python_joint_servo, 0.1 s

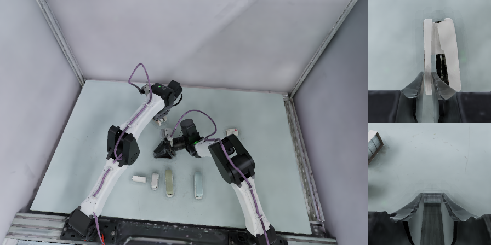R joints 34 139 79 27 -68 -31, 334 107 18, -26 94 -20, 96 27 1, 23. L joints -27 157 157 -84 -35 -72, 498 129 66, 34 46 -82, 75 -66 -6, 9. Camera -84 -28 938, 54 2 -84, 7 -100 2
right.servo_j([0.602, 2.419, 1.380, 0.470, -1.191, -0.541])
right.gripper.move(0.023)
left.servo_j([-0.471, 2.735, 2.741, -1.468, -0.603, -1.259])
left.gripper.move(0.009)

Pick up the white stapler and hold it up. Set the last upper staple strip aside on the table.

right.servo_j([0.604, 2.417, 1.377, 0.467, -1.181, -0.532])
right.gripper.move(0.000)
left.servo_j([-0.470, 2.759, 2.773, -1.490, -0.603, -1.257])
left.gripper.move(0.000)
